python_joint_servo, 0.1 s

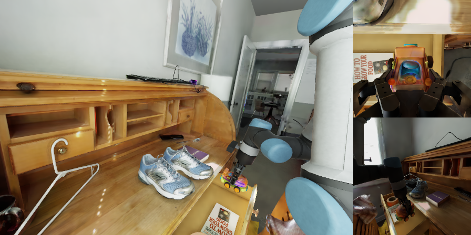R joints -236 -74 146 -169 -82 -55, 342 -203 152, 17 0 -98, 0 -100 0, 69. Camera 258 460 571, 55 -80 -24, -81 -58 10
arm.servo_j([-4.117, -1.283, 2.556, -2.941, -1.427, -0.968])
arm.gripper.move(0.069)

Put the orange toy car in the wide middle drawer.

arm.servo_j([-4.118, -1.215, 2.563, -3.014, -1.427, -0.969])
arm.gripper.move(0.029)
